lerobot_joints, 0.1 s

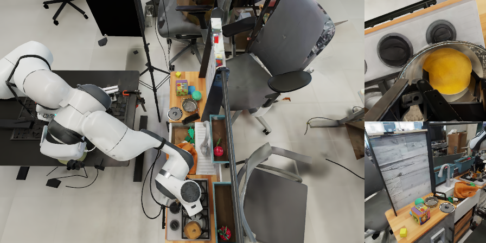R joints -32 76 1 -54 -3 127 -14, 636 -384 69, -7 2 -100, 27 96 1, 53. Camera 632 -429 1096, -2 40 -92, 100 5 0
{"j1.pos": -31.7, "j2.pos": 75.9, "j3.pos": 0.9, "j4.pos": -54.5, "j5.pos": -2.5, "j6.pos": 126.6, "j7.pos": -14.0, "grip.pos": 59}

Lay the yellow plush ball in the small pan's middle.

{"j1.pos": -31.4, "j2.pos": 71.5, "j3.pos": 0.9, "j4.pos": -57.4, "j5.pos": -2.7, "j6.pos": 124.8, "j7.pos": -13.6, "grip.pos": 14}
